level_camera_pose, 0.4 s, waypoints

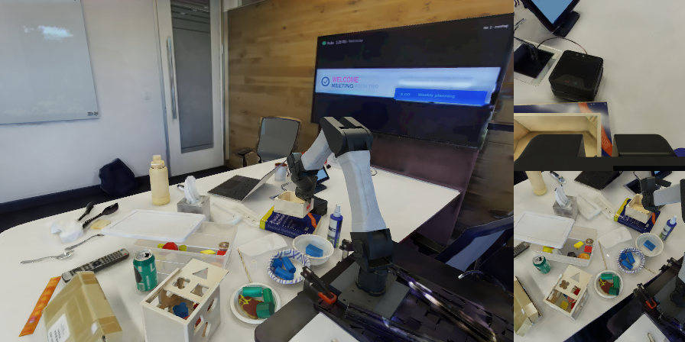R 237 481 994, 45 61 66, 86 -7 -51, 3. Camera 649, 1 33 94, 100 -3 0
R559620498545561566586493449003

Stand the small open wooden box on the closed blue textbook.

R561625507544557570585500447000
